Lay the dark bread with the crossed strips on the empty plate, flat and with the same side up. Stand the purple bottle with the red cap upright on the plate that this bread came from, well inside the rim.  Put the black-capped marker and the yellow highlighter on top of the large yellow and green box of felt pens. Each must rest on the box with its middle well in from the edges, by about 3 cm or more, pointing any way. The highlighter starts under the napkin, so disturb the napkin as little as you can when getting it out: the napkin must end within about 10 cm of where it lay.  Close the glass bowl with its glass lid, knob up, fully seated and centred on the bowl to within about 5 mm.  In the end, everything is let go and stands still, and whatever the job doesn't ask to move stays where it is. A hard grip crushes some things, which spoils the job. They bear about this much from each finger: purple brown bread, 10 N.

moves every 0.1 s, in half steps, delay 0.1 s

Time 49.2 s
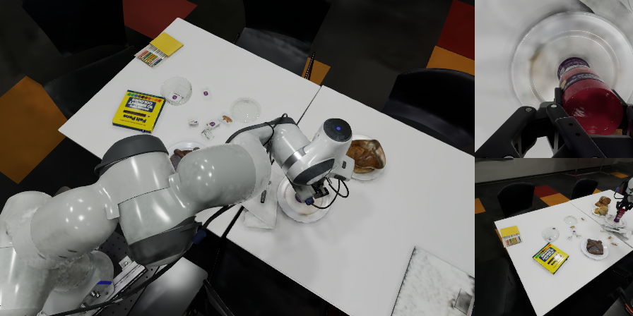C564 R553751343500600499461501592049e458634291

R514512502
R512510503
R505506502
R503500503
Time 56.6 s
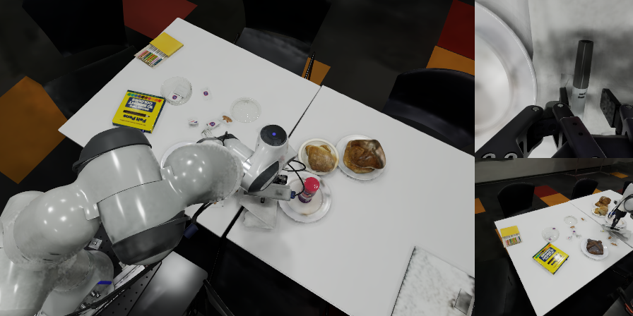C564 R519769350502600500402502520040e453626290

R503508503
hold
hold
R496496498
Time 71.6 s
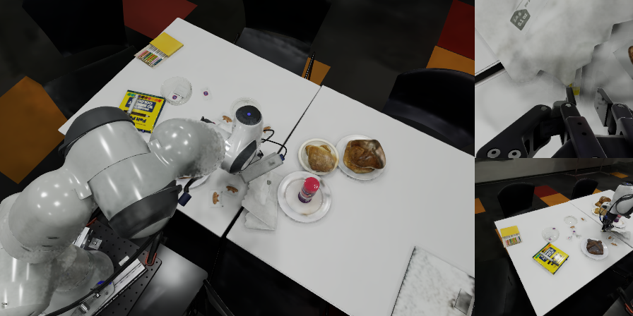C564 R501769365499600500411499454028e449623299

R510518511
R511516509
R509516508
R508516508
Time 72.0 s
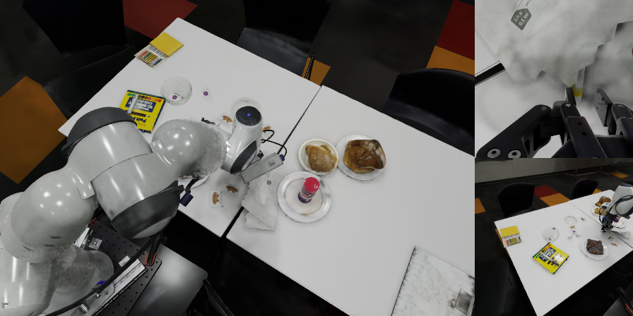C564 R502770365500600500411500454028e449624299

R504512506
R503506503
hold
hold
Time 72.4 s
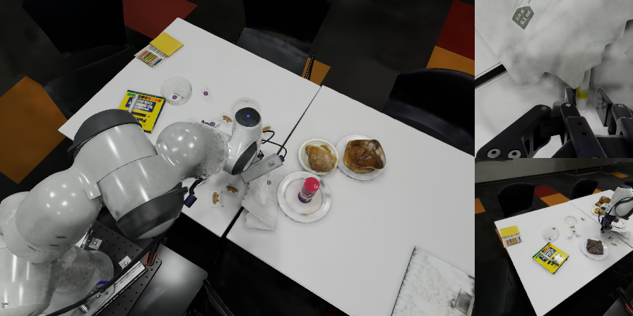C564 R502772366501600500411501455028e451626299

R500496500
R498496499
R496496498
R497496497
R497496497
R497496497
R497496497
R497496497
R497496497499500502472
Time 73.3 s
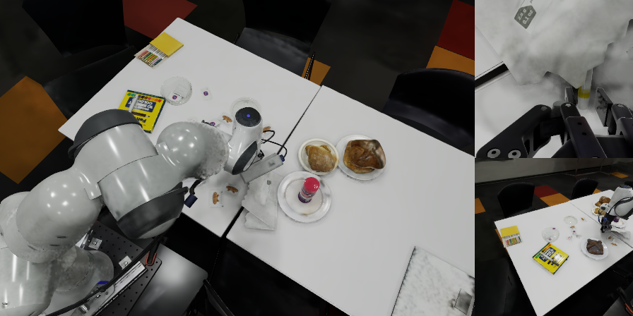C564 R503772366501600500411501455028e451626300

R497496497499500502472
R497496497499500502476
R497496497499500502485
R497496497499500502489
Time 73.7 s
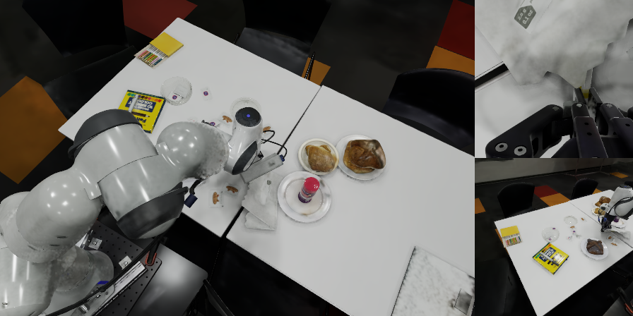C564 R503772366501600500411501455011e451626300

R497496497499500502489
R497498497499500502489
R497498497
hold
hold
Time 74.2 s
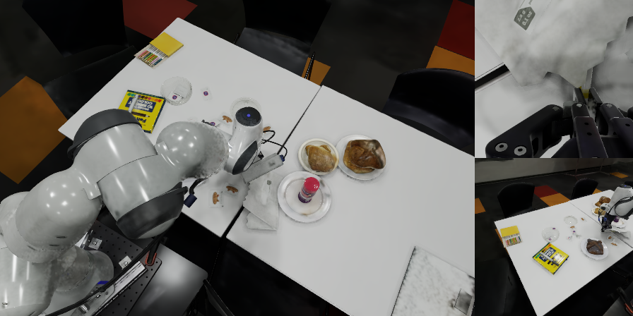C564 R503772366501600500410501455011e451626299

hold
R492498514
R484498526
R476496544
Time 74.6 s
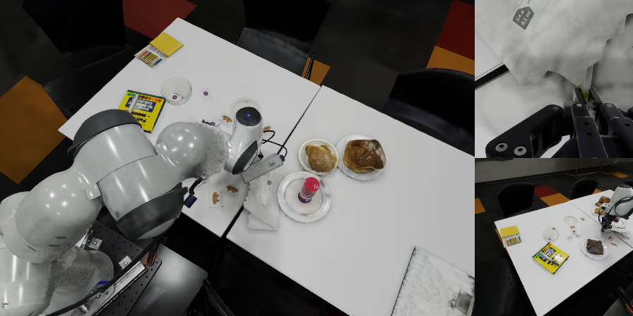C564 R502772366500600500410500455010e451626300

R472496560
R467496571
R469496576
R473470576
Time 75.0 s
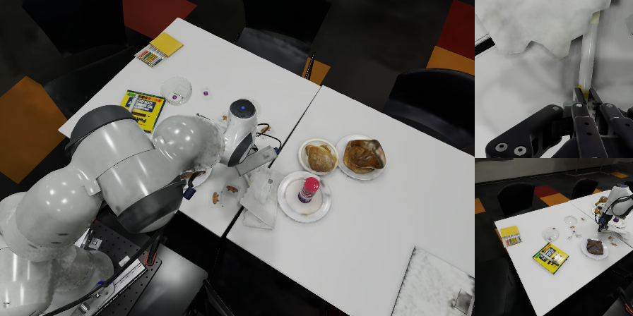C564 R497771373499600501411500454010e449626302

R478446571
R479400567499506497490
R477360562499506497490
R443364571497516497490
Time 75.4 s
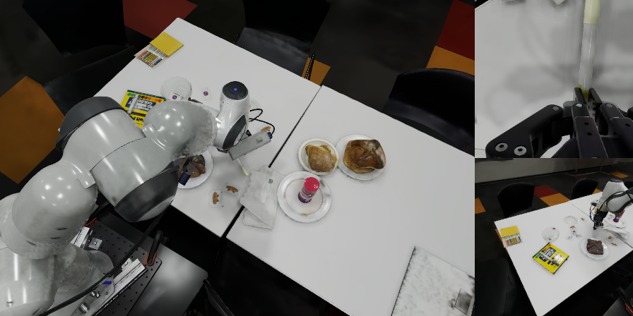C564 R491760385499600501411499454010e444622305

R408382582497524497490
R371432590497534497490
R345472594499538497490
R337498594499542497490
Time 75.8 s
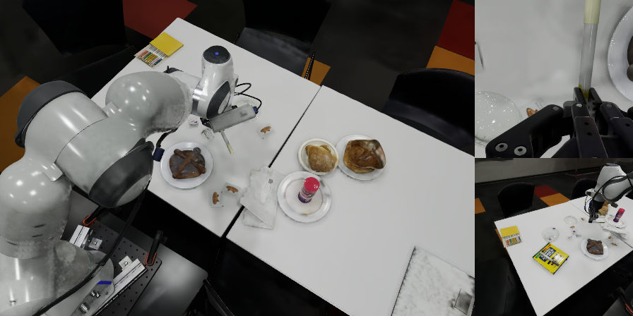C564 R478745397500600500407500464010e436615308

R338506595499544497490
R346506598501546498490
R351504601502546496490
R355504602502546496490e441514570
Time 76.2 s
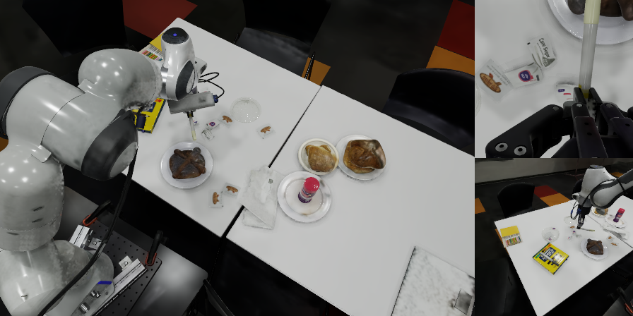C564 R451745411500600499402499482010e427613316

R357504608502546496490e440522577
R357506612501546498490
R356510616501546498490
R368536613500542500490
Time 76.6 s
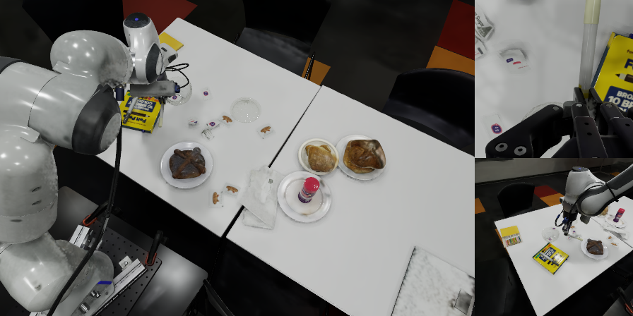C564 R423743426501600500400501505010e417615326

R378560608500540500490
R422602584500530500490
R462634562498522499490
R497632542499514497490
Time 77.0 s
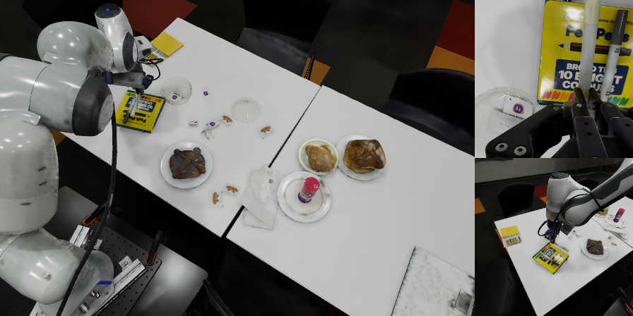C564 R406748435500600499402500519010e412620334

R517618536502508496490
R520590535504504495490
R516566533504504495490
R512542532504502495490
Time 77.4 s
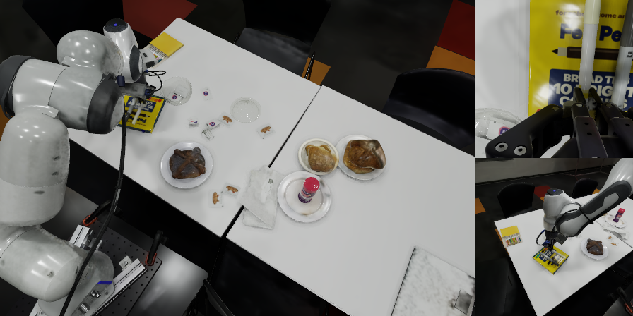C564 R406762436498600497403499523010e413629340

R509530530505502493490
R510524528505502493490
R508522526505502493490
R509524524505502493490
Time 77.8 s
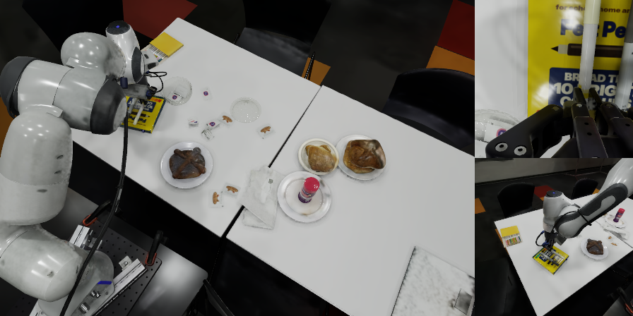C564 R406764437498600497403499523010e413631342

R510524522505502493490
R507522518504502495490
R503518512
R502510510
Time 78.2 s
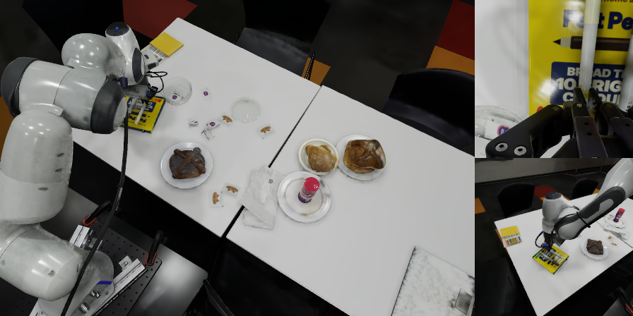C564 R407766439500600499403501524010e413632343

R502502505
R502496501
R501494498
R500496496
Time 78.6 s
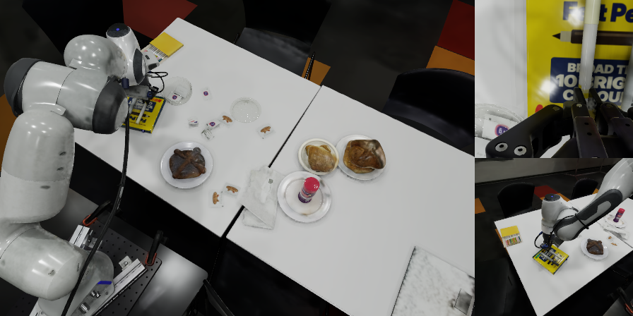C564 R407768441501600500403501524010e413634344

R500496496
R500496496
R500496496
R500496496
R500496496
R500496496
R500496496498498499517
R500496496498498499517
R500496496498498499517
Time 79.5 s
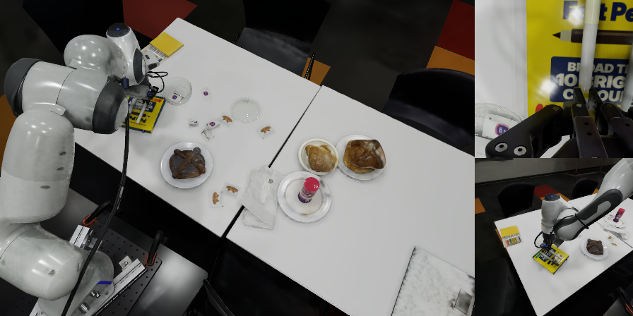C564 R407767441501600500403501524015e413634344

R500496496498498499508
R501496494
R499498493
R498498495
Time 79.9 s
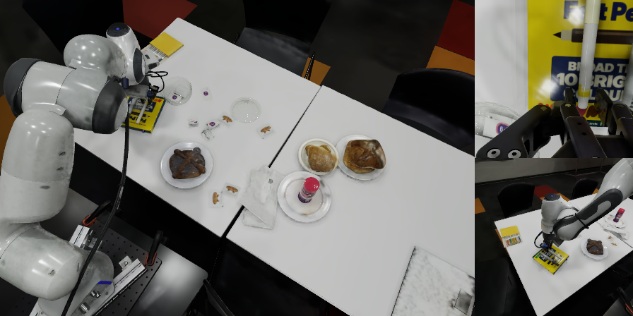C564 R407767441501600500403501524028e413634344

R498500495
hold
hold
hold
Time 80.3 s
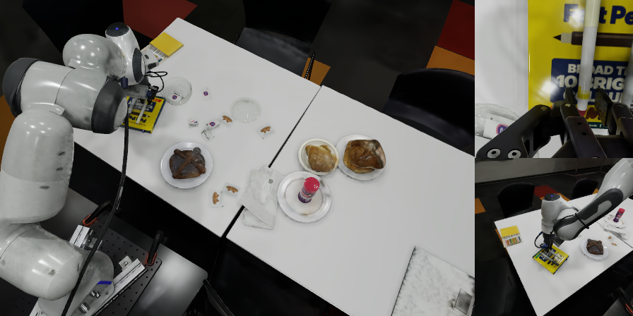C564 R407767440501600499403501524028e413633343

R500486500
R501472503
R502430501
R500394500
R537368494503506503500
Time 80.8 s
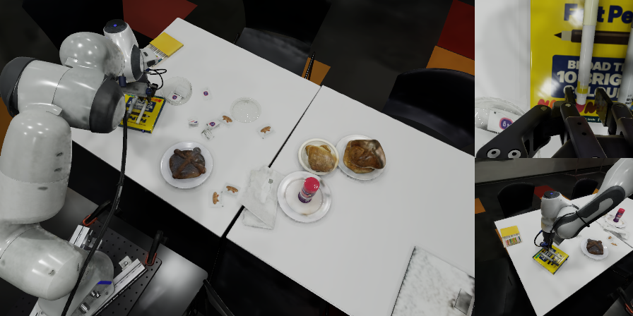C564 R407763441502600499403502523028e412631342

R573354488503510503500
R627388479505516502517
R662428475507520503517
R680466472509524504513
